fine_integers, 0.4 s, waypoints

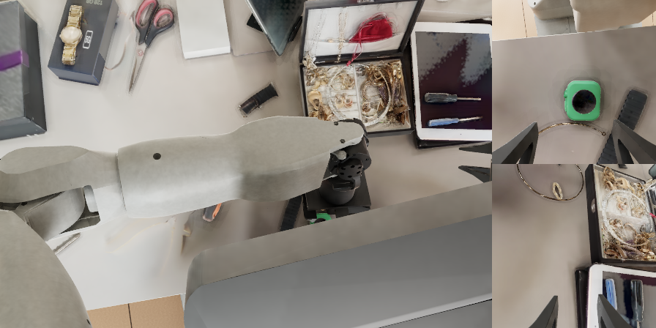R 256 -356 108, 41 61 -67, 90 -19 38, 31. L 220 -108 65, -35 6 -93, 16 99 0, 62. Camera 161 60 992, 19 -5 -98, -23 -97 0
25602,-35572,10842,-19712,-18832,-11754,3087,22047,-10794,6529,-2252,-27708,-450,6213

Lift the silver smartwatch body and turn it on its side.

25602,-35544,10834,-19708,-18827,-11756,3222,21286,-9519,2590,-2657,-27756,-554,6284
